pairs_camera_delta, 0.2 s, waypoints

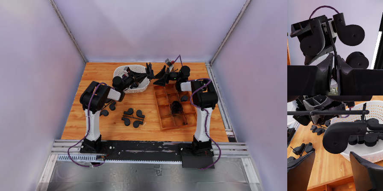R 79 -110 870, -100 -5 0, 3 -65 76, 66. L 10 -139 826, 81 -59 8, -31 -53 -79, 4. Camera 853, -2 -51 -86

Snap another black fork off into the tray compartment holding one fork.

R: position x=-12 y=-19 z=-7 rotation rx=+1.4 ry=+0.0 rz=+3.1 grip=+1 | L: position x=+0 y=+0 z=+0 grip=-4
